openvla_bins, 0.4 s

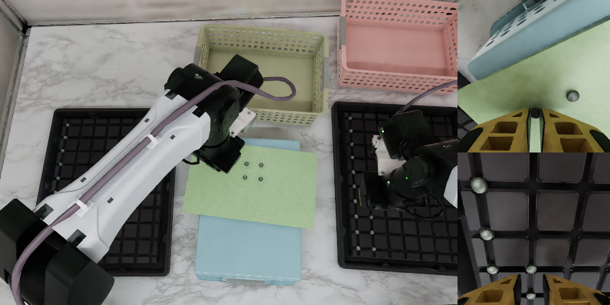R 300 97 654, 2 34 94, 100 1 -2, 18. L -25 11 622, 1 32 95, 82 53 -19, 7. Camera 694, -1 -32 -95

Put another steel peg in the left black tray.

112 113 95 128 119 104 50 90 139 108 128 123 112 7
